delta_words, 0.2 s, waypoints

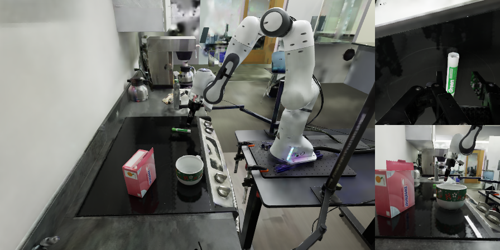R 9 608 1063, -23 97 5, -20 0 -98, 41. Camera 670, 0 50 87, 100 0 0

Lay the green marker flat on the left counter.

R left 17 down 34 away 4 tipaway 0 open 1
